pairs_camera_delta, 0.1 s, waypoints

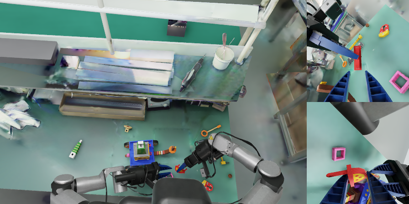R 145 370 1166, -60 66 45, -58 2 -82, 33. L 84 373 1158, 92 -1 40, -14 93 35, 27. Camera 1356, 2 -45 -89

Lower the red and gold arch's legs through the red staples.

R: position x=+0 y=+2 z=-1 rotation rx=+0.0 ry=+0.0 rz=+0.0 grip=-14 | L: position x=+2 y=+1 z=+0 rotation rx=+0.2 ry=+0.3 rz=+0.1 grip=-1
